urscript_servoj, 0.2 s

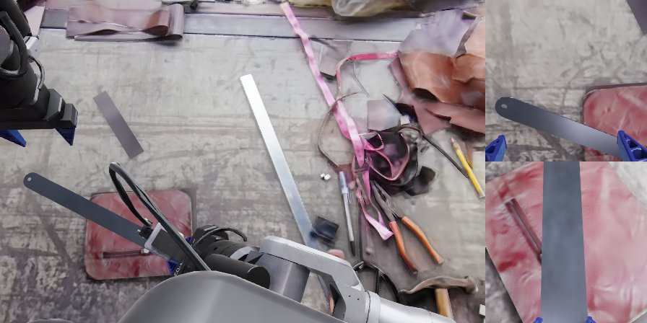R joints -51 -24 75 -112 -38 56 -80, 212 157 60, 5 66 -75, 100 -8 0, 29. L joints -20 87 -17 -105 88 87 44, 290 407 154, -4 -2 -100, 40 -92 0, 75. Camera 129 1 861, 33 13 -94, 37 -93 0
servoj([-0.8962, -0.4264, 1.3007, -1.9526, -0.6569, 0.9742, -1.3974]) # right
rq_move(182) # right
servoj([-0.3504, 1.5148, -0.2971, -1.8277, 1.5336, 1.5116, 0.7602]) # left
rq_move(71) # left

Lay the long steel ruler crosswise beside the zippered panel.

servoj([-0.9298, -0.3906, 1.3415, -1.9290, -0.7062, 0.9439, -1.4727]) # right
rq_move(255) # right
rq_move(70) # left
